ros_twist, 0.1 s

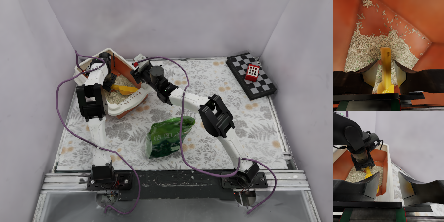R 501 188 213, 74 68 1, 65 -72 24, 55. L 533 371 25, 25 33 -91, 94 -30 15, 50. Camera -178 34 940, 51 1 -86, -1 -100 -1

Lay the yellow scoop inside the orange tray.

right_twist: {linear: {x: 0.000, y: 0.000, z: 0.000}, angular: {x: 0.00, y: 0.00, z: 0.00}}
right_gripper: {position: 0.055}
left_twist: {linear: {x: 0.010, y: -0.002, z: 0.165}, angular: {x: 0.06, y: -0.05, z: -0.09}}
left_gripper: {position: 0.050}
